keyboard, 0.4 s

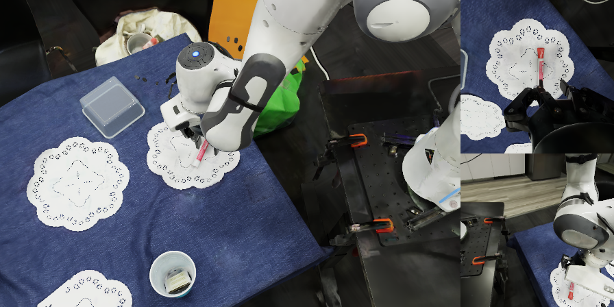R -56 1023 495, 2 100 -6, 93 -4 -36, 45. Camera 1090, 0 91 42, 100 0 0

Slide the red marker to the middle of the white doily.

> d1 f5 w8 i1 e1 x1
